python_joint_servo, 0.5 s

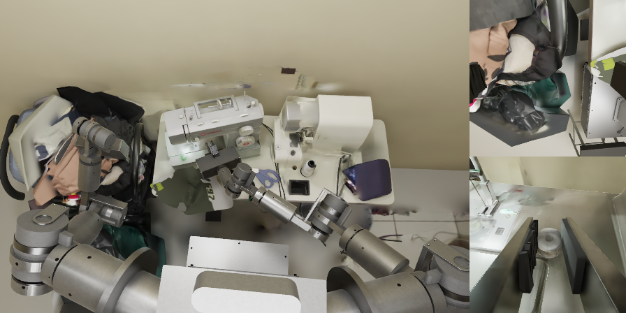R joints 140 -108 -142 -35 -19 43 55, 532 161 131, 77 40 -50, 46 -89 0, 18. L joints 57 74 -86 -107 -15 140 -20, 414 518 206, 1 -2 -100, -5 -100 2, 96. Camera 3 23 1458, 34 2 -94, 8 -100 1
right.servo_j([2.452, -1.887, -2.486, -0.608, -0.332, 0.747, 0.966])
right.gripper.move(0.018)
left.servo_j([0.995, 1.288, -1.505, -1.871, -0.263, 2.445, -0.353])
left.gripper.move(0.096)

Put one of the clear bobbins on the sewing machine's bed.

right.servo_j([2.529, -1.961, -2.509, -0.373, -0.352, 0.626, 1.054])
right.gripper.move(0.015)
